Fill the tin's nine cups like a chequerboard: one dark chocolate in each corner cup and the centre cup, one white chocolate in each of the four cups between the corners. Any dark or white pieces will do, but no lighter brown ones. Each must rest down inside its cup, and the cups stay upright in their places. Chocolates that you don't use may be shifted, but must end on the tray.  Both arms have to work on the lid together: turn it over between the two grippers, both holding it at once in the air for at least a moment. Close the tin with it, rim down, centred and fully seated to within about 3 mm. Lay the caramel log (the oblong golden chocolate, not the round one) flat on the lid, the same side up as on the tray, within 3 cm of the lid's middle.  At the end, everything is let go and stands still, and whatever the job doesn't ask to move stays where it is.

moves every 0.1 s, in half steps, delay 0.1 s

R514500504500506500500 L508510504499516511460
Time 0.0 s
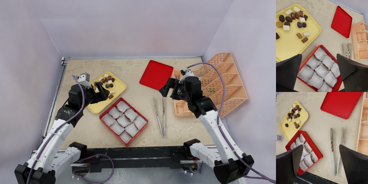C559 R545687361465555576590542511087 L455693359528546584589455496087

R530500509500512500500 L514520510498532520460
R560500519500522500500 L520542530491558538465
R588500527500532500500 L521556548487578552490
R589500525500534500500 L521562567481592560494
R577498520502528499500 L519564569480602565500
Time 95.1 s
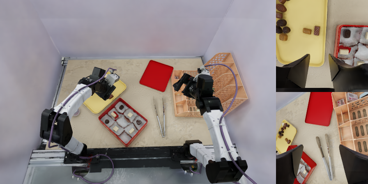C559 R565687367486556582590541487087 L451721377525589538575507434047

L441504621482522495500
L449506612486520494500
L456512602486518494500
L470528578490514495500
L482540564494510495500
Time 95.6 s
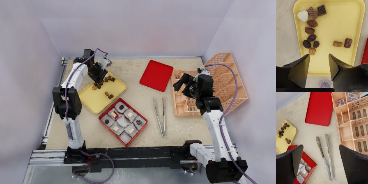C559 R565687367486556582590541487087 L438724406528590533571504430047

L496552535494508495500
L505552524496506495500
L509538514498504494500
L510526514
L509516508501504496500
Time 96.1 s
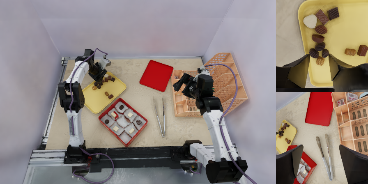C559 R565687367486556582590541487087 L437734411529591530570501429047

L509516501
L510514497
L510510497
L509506495
L509506495
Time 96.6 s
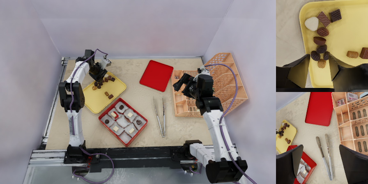C559 R565687367486556582590541487087 L437736411529591531570502428047

L508506493496502495500
L508506493496502495500
L508506493
L505506494
L503506495
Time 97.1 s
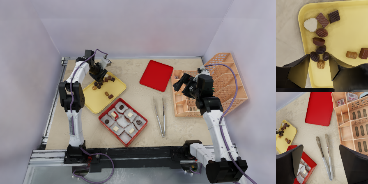C559 R565687367486556582590541487087 L437736411531590530569500428047

L503504495
L501502496
hold
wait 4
L501508497499510503500
L502516499499520503500
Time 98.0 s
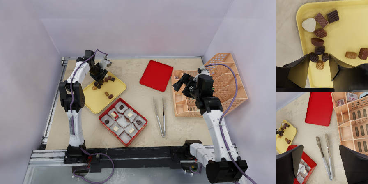C559 R565687367486556582590541487087 L438737411531590529569499427047

L501522502501518502500
L502524506503514501500
L501518510504506501500
L502516512506504500500
L500520515506502500500
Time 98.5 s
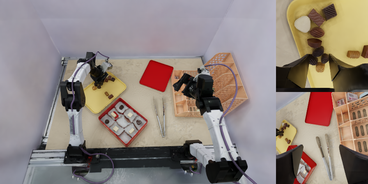C559 R565687367486556582590541487087 L438742409532592524563498422047

L500522515506500500500
L500518515
L502514512506500498500
L500506515
L500502515
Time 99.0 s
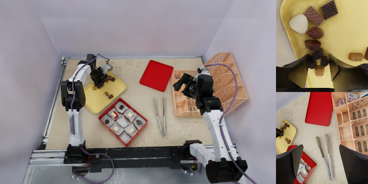C559 R565687367486556582590541487087 L438745409532592523563498422047

L500500515
L500500515
L500500513
L500498515
L500500513
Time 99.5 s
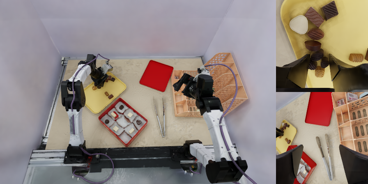C559 R565687367486556582590541487087 L438745409533591524563498422047

L499500509
L500500506
hold
hold
hold
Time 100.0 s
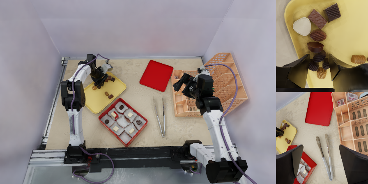C559 R565687367486556582590541487087 L438746411533591526563499422047

L500498500500500500470
L500496500500500500470
L500498500500500500479
L500496500500500500487
L500496500500500500487
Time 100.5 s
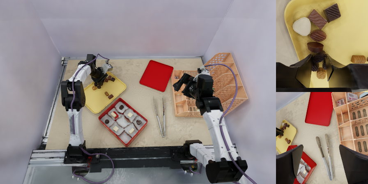C559 R565687367486556582590541487087 L438746411533591526563499422032

L500496500500500500487
L499482504
L501466510504500501490
L500444508
L499430498
L506396467500498500490
L513368440500496500490
L540364406504490501490
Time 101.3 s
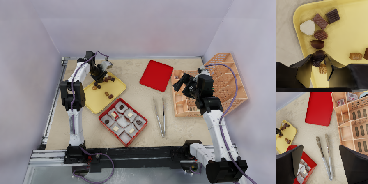C559 R565687367486556582590541487087 L438738410533591526563499422032

L567370385509486501490
L595408360507484502490
L614442360509484501490
L610468355507482502490
L598476357504478501490
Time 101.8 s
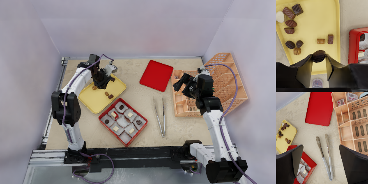C559 R565687367486556582590541487087 L454722382532591526565499424032

L591470361506476500490
L591468363508476500490
L592470365510478499490
L593474367510480497490
L582492393511482495490
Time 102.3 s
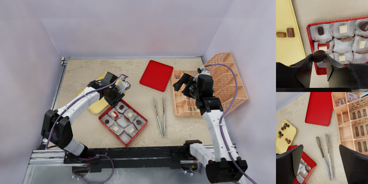C559 R565687367486556582590541487087 L475719351532591527566499425032

L572506415512484492490
L548536454513486494490
L534556481513490494490
L518568503513490494490
L510574514513494496490
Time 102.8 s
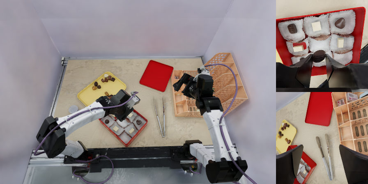C559 R565687367486556582590541487087 L483727337533591527566498425032

L509564514511494496490
L507554515510496499490
L507538515510496499490
L507530515510496499490
L504530511510494499490
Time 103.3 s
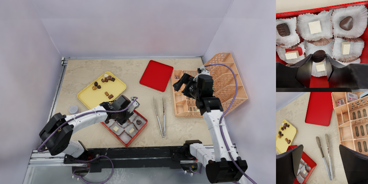C559 R565687367486556582590541487087 L484738337533590527566498425032

L499530509508496500490
L495526504505496503490
L491522499501496504490
L492514500
L492510500
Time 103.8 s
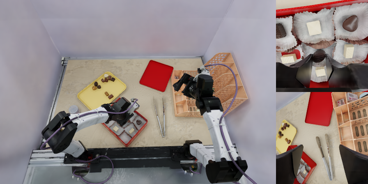C559 R565687367486556582590541487087 L483743336532591526566498425032

L494506502505496503490
L497504503
L495504504504496501490
L495504504504496501490
L495504504
L499500504
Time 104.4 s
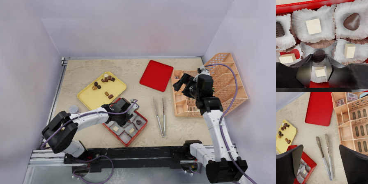C559 R565687367486556582590541487087 L482744336532591526566498425032

L500496506
L501496504
hold
hold
hold
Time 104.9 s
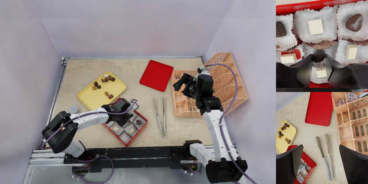C559 R565687367486556582590541487087 L482744336531591528567500426032

hold
L500496500500500500514
L500496500500500500509
L500496500500500500507
hold
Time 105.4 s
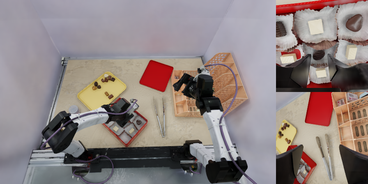C559 R565687367486556582590541487087 L482744336531591528567500426040

L500482500
L500466500
L499426498
L503392501
L494372502499504503500
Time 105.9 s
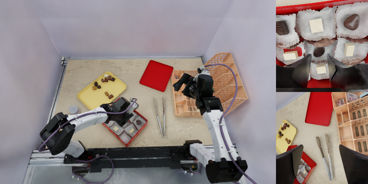C559 R565687367486556582590541487087 L483736337532590529567500426040

L479372494494506508500
L454412508491526511500
L436446528490546514500
L411486563492558513500
L403506587493566511500
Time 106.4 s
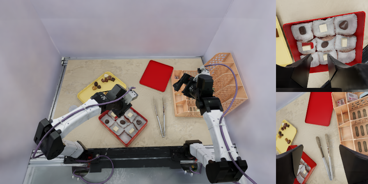C559 R565687367486556582590541487087 L477716345535589529561502421040

L403520599492570509500
L402524604490572507500
L405520607490574503500
L405518605489572499500
L408518602489570497500
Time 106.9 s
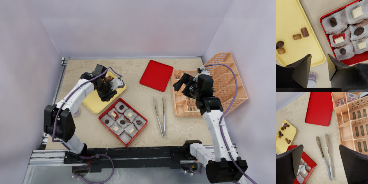C559 R565687367486556582590541487087 L454718371534592516536503407040

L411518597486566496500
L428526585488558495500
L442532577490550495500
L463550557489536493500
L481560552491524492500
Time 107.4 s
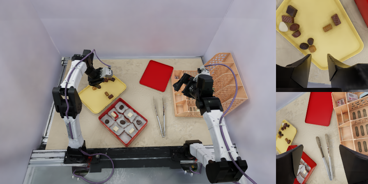C559 R565687367486556582590541487087 L437722396535593508511505401040

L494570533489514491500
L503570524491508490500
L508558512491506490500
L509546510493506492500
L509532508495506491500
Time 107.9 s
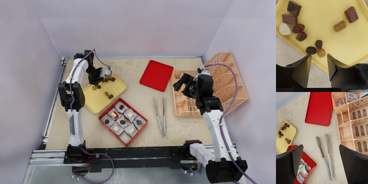C559 R565687367486556582590541487087 L436733402535594503507501400040

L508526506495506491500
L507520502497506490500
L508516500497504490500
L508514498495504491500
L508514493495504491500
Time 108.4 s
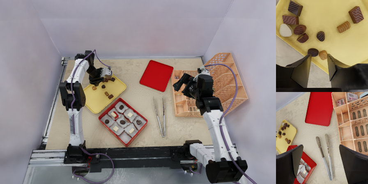C559 R565687367486556582590541487087 L436734404535594504507502400040

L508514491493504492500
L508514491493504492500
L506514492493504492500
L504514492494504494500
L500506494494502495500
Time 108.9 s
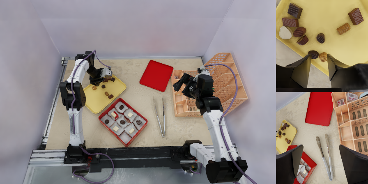C559 R565687367486556582590541487087 L437737404538593502506500400040

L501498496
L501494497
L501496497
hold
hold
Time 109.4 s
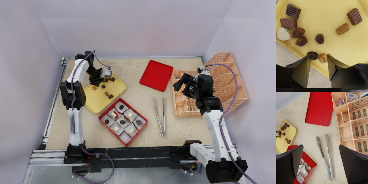C559 R565687367486556582590541487087 L437736403539592501505499400040

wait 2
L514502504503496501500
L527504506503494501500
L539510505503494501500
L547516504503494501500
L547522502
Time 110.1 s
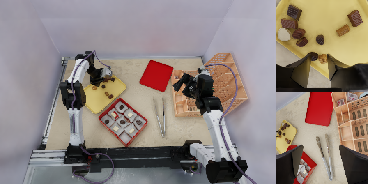C559 R565687367486556582590541487087 L439738403539592501507498400040

L535520506
L521522506504498501500
L512524505
L511526503
L513526502
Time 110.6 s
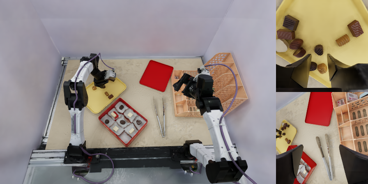C559 R565687367486556582590541487087 L443743403539592500506498400040

L509518501503498501500
L505512503
L504508501
L504506501
L504506499
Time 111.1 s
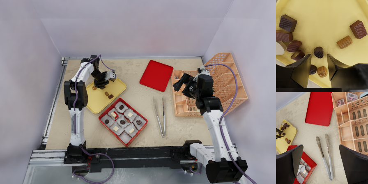C559 R565687367486556582590541487087 L443745403539592501506498400040

L504504501
L504504501
L504504501
L504502499
L504498501
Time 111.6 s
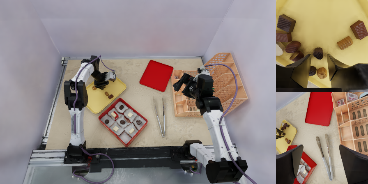C559 R565687367486556582590541487087 L443746403539592501506498400040

L504494501
L503492503
L503492501
L500492500
L498492501
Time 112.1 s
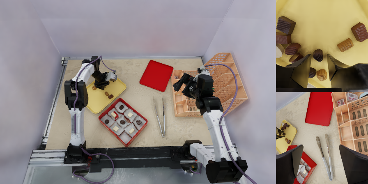C559 R565687367486556582590541487087 L444746403539592501507498400040

L496492499
L498492501
L498492501
L498492501
L498496501
hold
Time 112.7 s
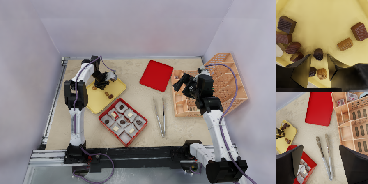C559 R565687367486556582590541487087 L444746403539592502507499400040

hold
hold
L499498498498498501469
L499498498498498501469
L500498500498498501479
L500498500500500500487
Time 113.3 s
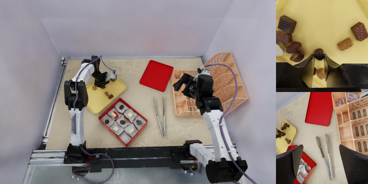C559 R565687367486556582590541487087 L444746403539592502507499400023

L501498502500500500487
L501498502500500500487
hold
hold
hold
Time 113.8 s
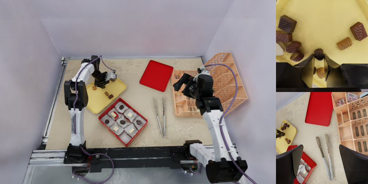C559 R565687367486556582590541487087 L444745403539592502507499400023

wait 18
L500488506502500499490
L502474512504500501490
L500454506504498501490
L498444494503494501490
L499418456495482504490
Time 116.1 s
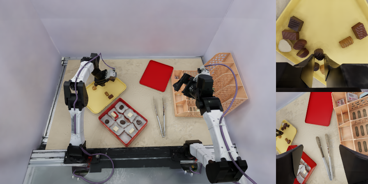C559 R565687367486556582590541487087 L444740405538592505508502400023

L501382430493470504490
L525372398497454505490
L548384376500442506490
L570430353498440507490
L581464357498442507490
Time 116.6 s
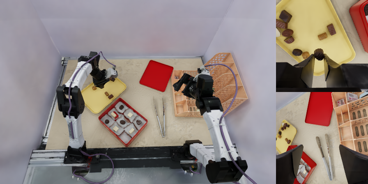C559 R565687367486556582590541487087 L450721383533594507530497405023

L581490356497442505490
L575496355495440506490
L575492355497438505490
L575486357499438503490
L570490348495438506490
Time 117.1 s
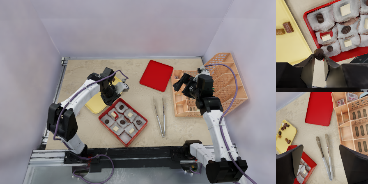C559 R565687367486556582590541487087 L467718349525597508554493416023

L561496339492438509490
L561500347492442509490
L560502356494446508490
L565514392500454500490
L569528420504460492490
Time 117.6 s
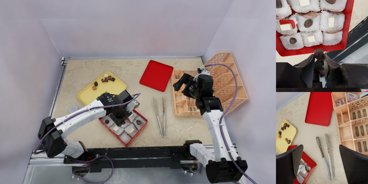C559 R565687367486556582590541487087 L482716318520598509571492430023

L552556459505476490490
L542574487509490489490
L525590507510496491490
L517594514510500493490
L514584517509500495490
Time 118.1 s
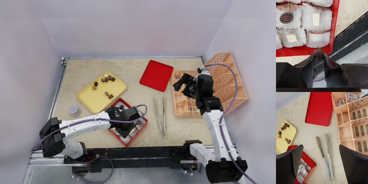C559 R565687367486556582590541487087 L486728309519598510575491435023

L512570517507500496490
L512554517507500496490
L509546516507500496490
L505544515508500498490
L502544514506500498490
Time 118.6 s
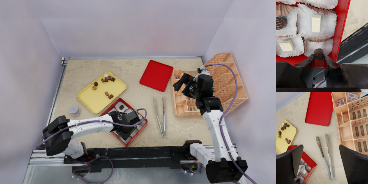C559 R565687367486556582590541487087 L487737310520598510575491435023

L496540508503498501490
L490534503499496503490
L490526503
L493520504
L495518506
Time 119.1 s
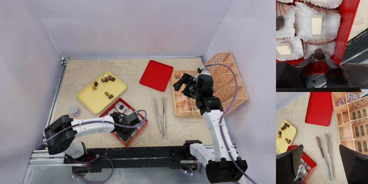C559 R565687367486556582590541487087 L486740309518598509575492435023

L495518506
L495516506
L495516506
L497514505
L502508506
L502504506
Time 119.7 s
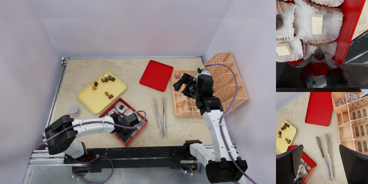C559 R565687367486556582590541487087 L486742309518598509575492435023

L501502504
hold
hold
hold
hold
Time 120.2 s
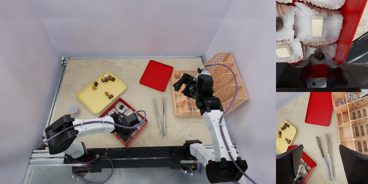C559 R565687367486556582590541487087 L486743309519598510576492435023

L498498501500500500514
L498498501500500500509
L498498501500500500507
hold
L497482499
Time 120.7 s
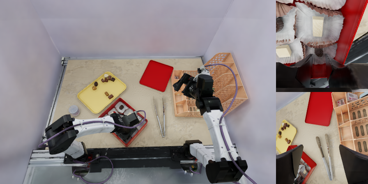C559 R565687367486556582590541487087 L486743310519598510576492435031

L497464499
L497418499
L503374501
L507348515503500497491
L498352520503502501491
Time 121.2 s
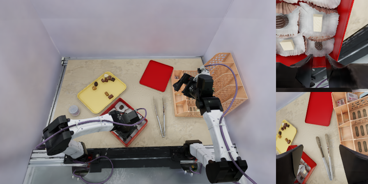C559 R565687367486556582590541487087 L488729311521597511576491435029

L502398566511498496494
L514436613524496490500
L528472659533494486500
L545486687540494481500
L563486702545494476500
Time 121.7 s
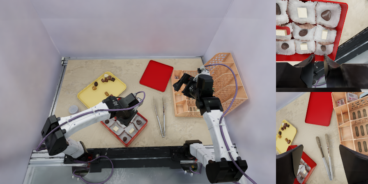C559 R565687367486556582590541487087 L490718331525594522581492442023

L570480711549494470500
L570474713551494469500
L571472715553492469500
L569470715553492469500
L569468715554490471500
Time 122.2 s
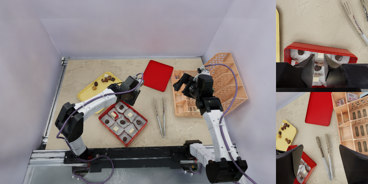C559 R565687367486556582590541487087 L499722367533584544586493449023

L567464716552490471500
L567462716552488471500
L564460713552488471500
L559462710552488473500
L555464699551488474500
